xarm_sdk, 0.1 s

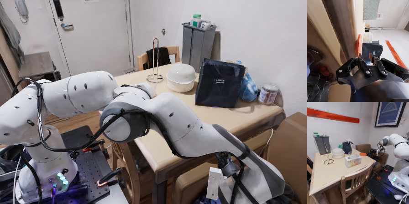R 606 -292 46, 46 87 -18, 9 16 98, 36. Camera 69 -610 698, 44 69 -57, 84 -54 0
arm.set_servo_cartesian([605.8, -292.1, 46.0, 100.6, -0.2, 152.2])
arm.set_gripper_position(345)

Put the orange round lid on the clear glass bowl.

arm.set_servo_cartesian([617.4, -277.3, 24.6, 101.1, -0.3, 153.7])
arm.set_gripper_position(347)
